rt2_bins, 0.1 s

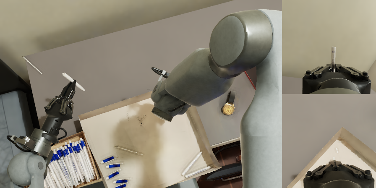R 409 -205 71, 22 -10 -97, -71 -70 -9, 3. L 519 73 221, 76 -65 -5, -54 -67 50, 9. Camera 152 -24 1248, 25 -8 -96, -32 -95 0

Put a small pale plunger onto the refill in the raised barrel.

0 131 134 138 138 130 116 255 128 128 128 128 128 128 255
